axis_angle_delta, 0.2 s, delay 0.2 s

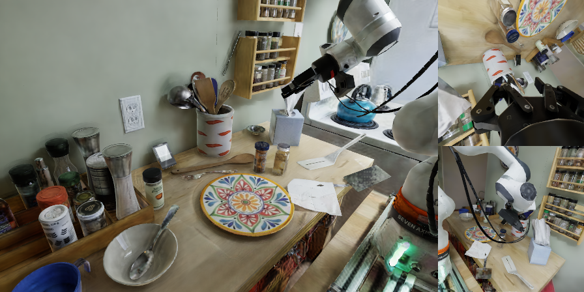R 432 -71 271, 54 62 -58, -44 79 44, 60. Camera 24 616 467, 64 -62 -46, -69 -73 3

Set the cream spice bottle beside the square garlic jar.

position: 6.9 -0.1 8.3; rotation: -0.30 0.52 -0.80 21.5; gripper: 6.5
